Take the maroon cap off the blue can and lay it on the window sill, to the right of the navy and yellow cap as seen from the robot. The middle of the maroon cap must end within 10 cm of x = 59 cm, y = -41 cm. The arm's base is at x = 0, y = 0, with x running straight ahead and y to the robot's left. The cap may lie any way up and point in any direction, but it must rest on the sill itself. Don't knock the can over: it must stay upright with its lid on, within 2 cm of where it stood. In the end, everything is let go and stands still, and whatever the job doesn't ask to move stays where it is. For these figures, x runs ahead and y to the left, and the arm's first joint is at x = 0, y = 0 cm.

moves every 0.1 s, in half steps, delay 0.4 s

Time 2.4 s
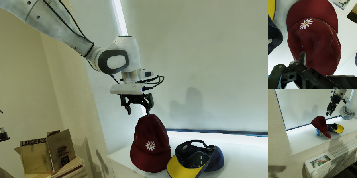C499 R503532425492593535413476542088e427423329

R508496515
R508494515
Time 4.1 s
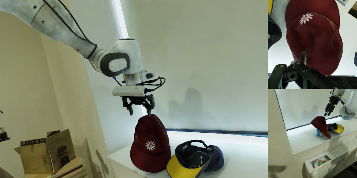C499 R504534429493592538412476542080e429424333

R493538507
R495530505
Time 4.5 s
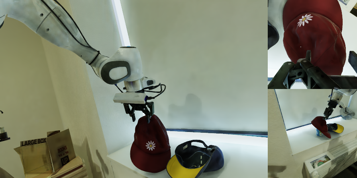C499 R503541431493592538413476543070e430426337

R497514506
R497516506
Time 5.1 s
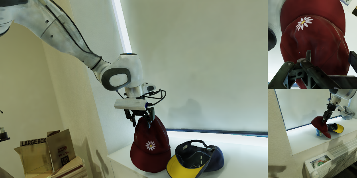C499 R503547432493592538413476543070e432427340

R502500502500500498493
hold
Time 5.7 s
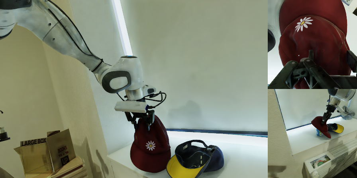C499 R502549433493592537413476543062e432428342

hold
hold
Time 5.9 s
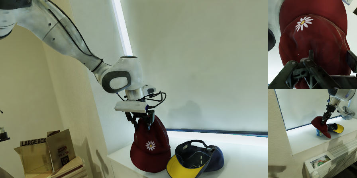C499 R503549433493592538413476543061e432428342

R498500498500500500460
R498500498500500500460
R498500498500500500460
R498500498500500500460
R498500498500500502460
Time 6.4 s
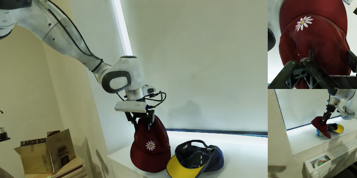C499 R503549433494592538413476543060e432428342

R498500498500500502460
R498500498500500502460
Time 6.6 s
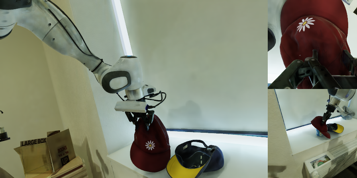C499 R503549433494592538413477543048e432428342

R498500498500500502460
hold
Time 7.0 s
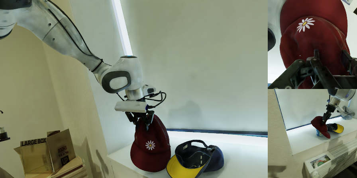C499 R503549433494592538413477543044e432428342

hold
hold
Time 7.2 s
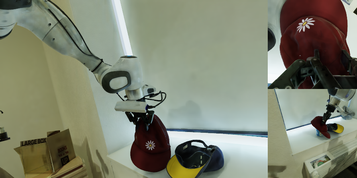C499 R503549433494592538413476543044e432428342

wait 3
R499466494
R501432492
R503388488
R508352485
R511332479499502496490
R511328475497504496490
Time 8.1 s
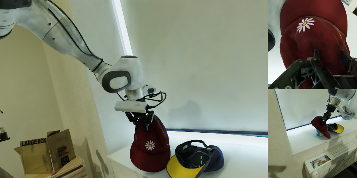C499 R502548433492592538413475543043e432428341

R527340461491508495490
R542354451485510494490
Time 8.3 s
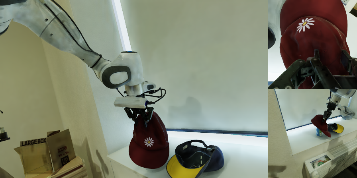C499 R503542432491592538413475542043e431426338

R561394443481510494490
R576428439481510494490
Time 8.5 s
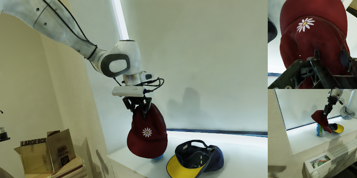C499 R503530431491592538413474542043e428424332

R584456440481512494490
R590484441479512493490
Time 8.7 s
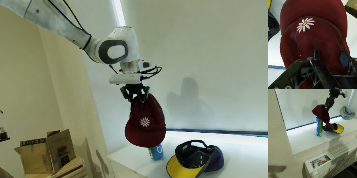C499 R504518429492592537413475543043e426422327

R591502445477512493490
R595514447477512491490
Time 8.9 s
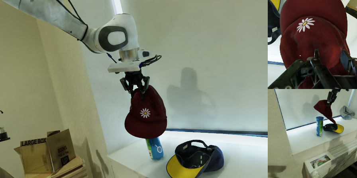C499 R508510424493594534414477545043e425421324

R574512469481508492490
R576516469481508492490
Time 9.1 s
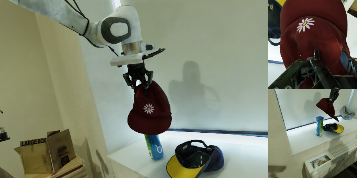C499 R513507419494595531415479548043e426421323

R579516465479510493490
R588520455477510491490
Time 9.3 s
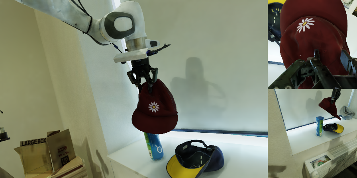C499 R518507414495596528416481550043e427421324

R575514465481510492490
R577516463481510492490
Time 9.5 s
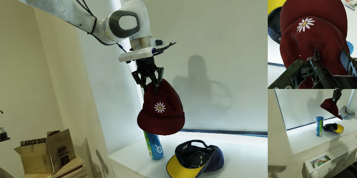C499 R523509411496597524416483552043e429422326

R579516461479510491490
R589520453477510491490
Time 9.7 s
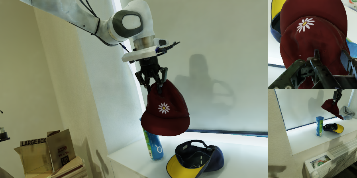C499 R526510408496598521417485554043e431423327

R575514465481508492490
R577516463479510491490
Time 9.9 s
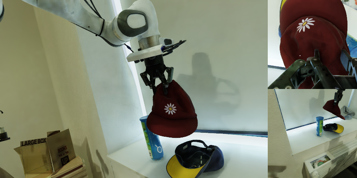C499 R531512404497598518418488556043e433424329

R581516462477508491490
R590518455475510491490
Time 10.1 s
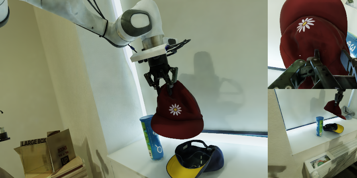C499 R535514401498599515419490558043e435425331

R577512465481508492490
R579516463479510491490
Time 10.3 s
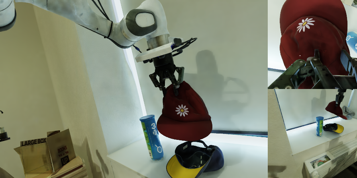C499 R540516398499599511420492560043e437426332

R584516460477510491490
R590520453475510491490
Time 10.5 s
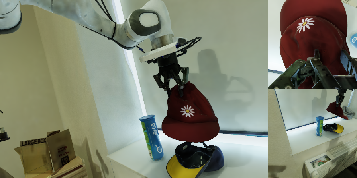C499 R544518395500600507421495561043e439428334

R577512465479508491490
R577520465479508491490
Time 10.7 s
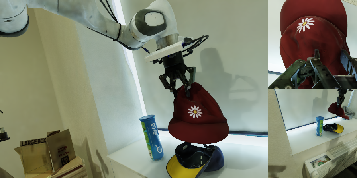C499 R548520391500600504422498562043e442430336

R579526463479508491490
R586534456477510491490
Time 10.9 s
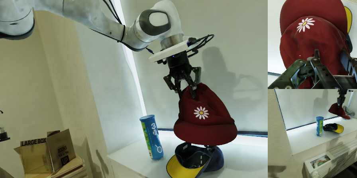C499 R552522388501600500423500564043e444432338

R573524467479508491490
R570534468479508491490
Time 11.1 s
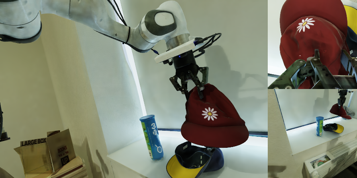C499 R557524385501600497424503565043e447434340

R570542470479508491490
R573552467477510491490
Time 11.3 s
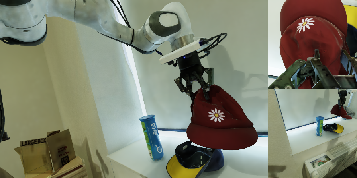C499 R560526382501600494425505566043e450436341

R561540475479508491490
R557550479479506489490
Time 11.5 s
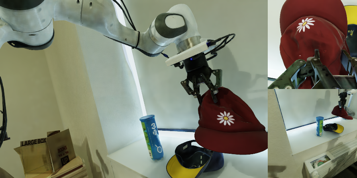C499 R564529379501600491426507567043e453439343

R554558485479506489490
R554568485479508489490
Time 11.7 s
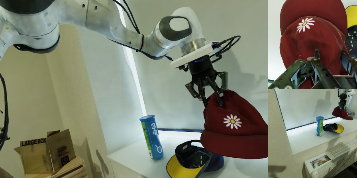C499 R568533376501599487427510568043e456442344

R552550488483506488490
R549558492484504486490
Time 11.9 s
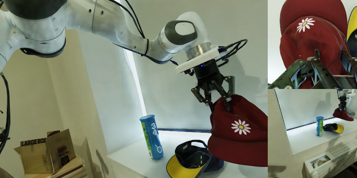C499 R570538374501599484428512569043e458445346

R545564495484504486490
R540570499484504486490
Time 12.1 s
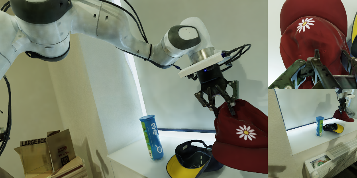C499 R572542372500598481429514569043e461448347

R538556501486504486490
R538550505490502487490
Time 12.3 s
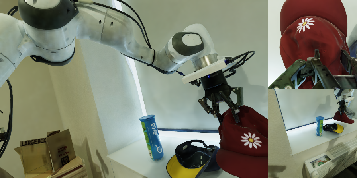C499 R573548371500597478430516570043e463452349

R535542506492500487490
R533536508494500487490
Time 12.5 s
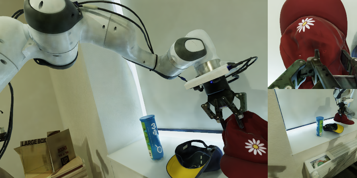C499 R574553370500597475431518570043e464454350

R531532508494500487490
R529526510495500489490
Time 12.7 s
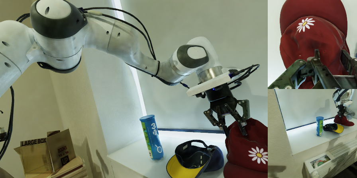C499 R574559370500596473432520570043e465457351

R529516510495500489490
R529514512497500490490
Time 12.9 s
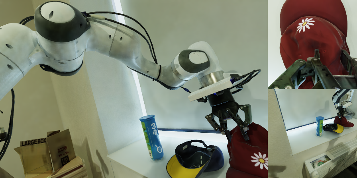C499 R575562369500596472432521570043e466459352

R529512512498500488490
R529514512497500490490
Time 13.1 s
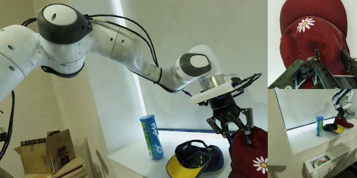C499 R575565369501596471432521570043e467461353

R527516511497500490490
R527518513499500490490
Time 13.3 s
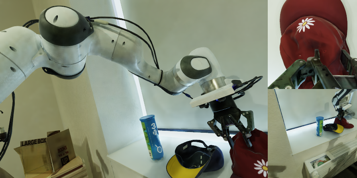C499 R575567369500596471432522570043e467462353

R527512513499500490490
R527506513499500490490
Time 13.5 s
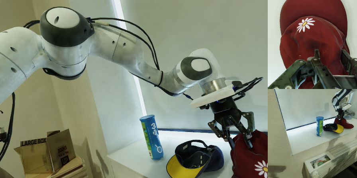C499 R575568369501596471432522570043e467462353

R527500513499500490490
R527498513499500490490
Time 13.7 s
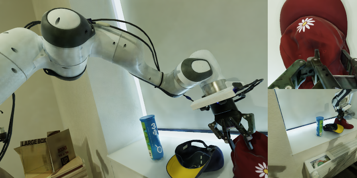C499 R575569369501596470432522570043e468463354

R525498513499500490490
R521500509497500492490
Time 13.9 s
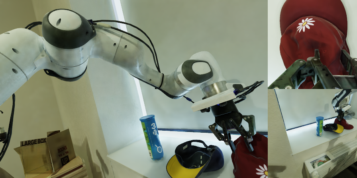C499 R575570369501596470432522570043e468463354

R516500504497500494490
R510500501
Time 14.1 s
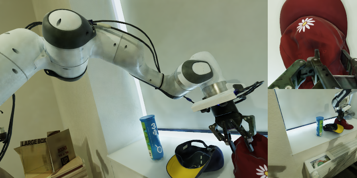C499 R576570369501596471432522570043e468464354

R504500499
hold
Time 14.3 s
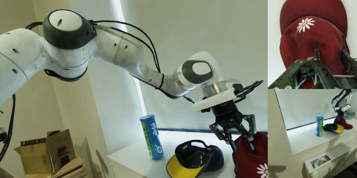C499 R577570370503596471433523570043e468464354

hold
hold
